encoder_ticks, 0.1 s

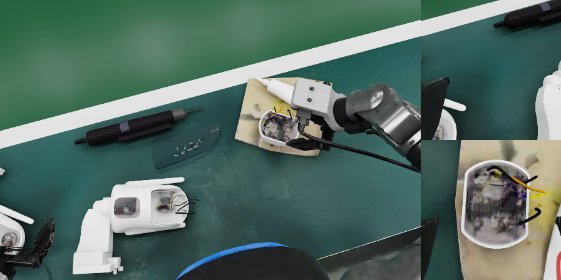R joints -40 -77 38 0 46 28 46, 287 -200 76, 29 49 -82, 86 -52 -1, 81. L joints -2 49 51 -40 -1 82 -76, 227 277 160, 74 -29 -60, -35 -93 2, 82. Camera 109 18 691, 29 -9 -95, -28 -96 0
1596,1168,2475,2044,2567,2366,2568,81,2022,2611,2633,1592,2041,2977,1183,82

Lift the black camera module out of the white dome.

1614,1228,2497,2079,2542,2349,2523,81,2022,2611,2633,1592,2041,2977,1183,82
